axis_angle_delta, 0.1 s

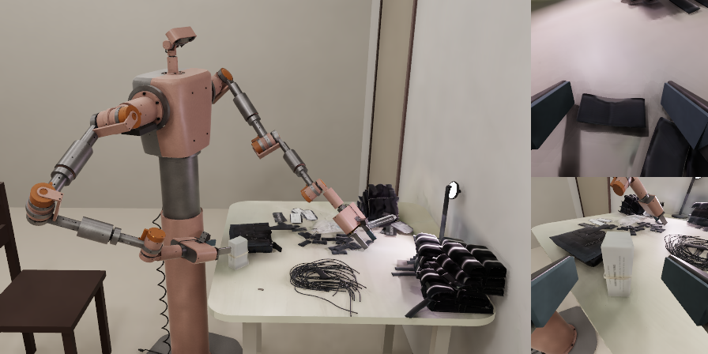R 321 -306 108, 41 88 -26, 91 -42 2, 72. L 775 88 17, 72 -17 -67, -23 -97 0, 77. Camera 990 -1676 917, -32 88 -34, 94 34 0

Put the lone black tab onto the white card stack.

right position: 0.0 0.0 0.0; rotation: -0.02 -1.00 -0.05 0.1; gripper: 7.1
left position: 0.0 0.1 0.0; rotation: -0.70 0.45 0.55 0.4; gripper: 7.8
